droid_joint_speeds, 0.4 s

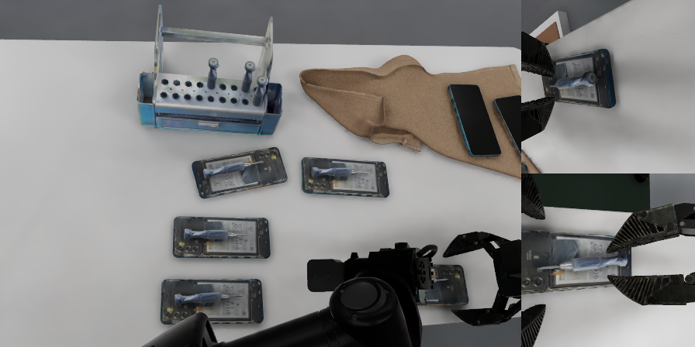R joints -7 -73 40 -104 -14 5 46, 308 -270 5, 4 54 -84, 100 -5 2, 94. L joints -29 6 -69 -108 158 -63 46, 311 -208 58, 12 -60 -79, 98 -3 17, 26. Camera 152 207 889, 38 -16 -91, -6 -99 15

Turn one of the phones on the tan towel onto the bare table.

[0.13, -0.33, -0.10, -0.26, -0.43, 0.16, -0.30, 0.00, 0.00, 0.05, -0.01, -0.03, -0.03, 0.08, -0.04, 0.01]
